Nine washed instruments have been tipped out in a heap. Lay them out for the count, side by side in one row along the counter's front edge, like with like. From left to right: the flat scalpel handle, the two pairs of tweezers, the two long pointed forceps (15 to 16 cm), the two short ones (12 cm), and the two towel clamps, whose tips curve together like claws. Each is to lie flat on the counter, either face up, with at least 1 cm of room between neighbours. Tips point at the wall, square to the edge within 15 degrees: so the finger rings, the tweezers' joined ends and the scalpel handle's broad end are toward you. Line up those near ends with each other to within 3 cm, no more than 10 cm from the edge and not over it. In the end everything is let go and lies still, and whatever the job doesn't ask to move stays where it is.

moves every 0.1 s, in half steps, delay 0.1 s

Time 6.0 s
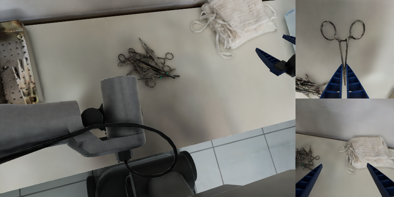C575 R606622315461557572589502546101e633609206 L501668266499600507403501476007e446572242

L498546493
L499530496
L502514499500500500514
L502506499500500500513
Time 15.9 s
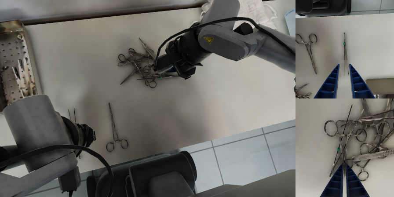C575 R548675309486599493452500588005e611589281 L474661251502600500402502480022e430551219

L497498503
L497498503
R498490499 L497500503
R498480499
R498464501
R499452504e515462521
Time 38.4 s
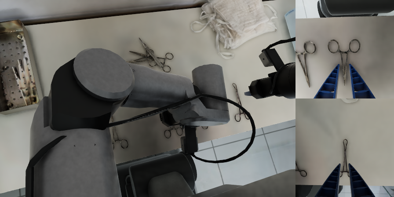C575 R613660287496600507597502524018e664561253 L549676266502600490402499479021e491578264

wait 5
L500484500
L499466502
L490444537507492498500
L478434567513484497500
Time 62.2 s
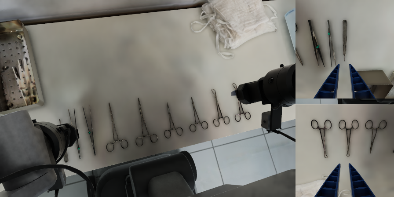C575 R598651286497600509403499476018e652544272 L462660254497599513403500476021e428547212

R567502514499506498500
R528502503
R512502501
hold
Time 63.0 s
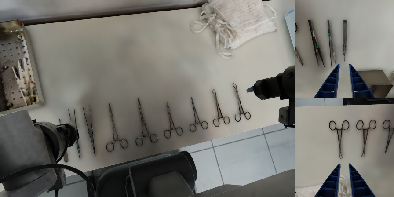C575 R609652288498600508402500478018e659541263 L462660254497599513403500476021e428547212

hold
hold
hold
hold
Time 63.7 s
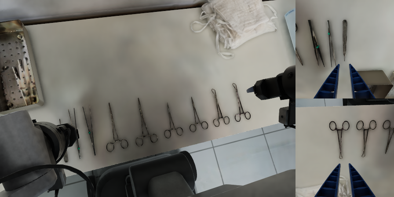C575 R609652288499600508402500478018e659541263 L462660254497599513403500476021e428547212

done
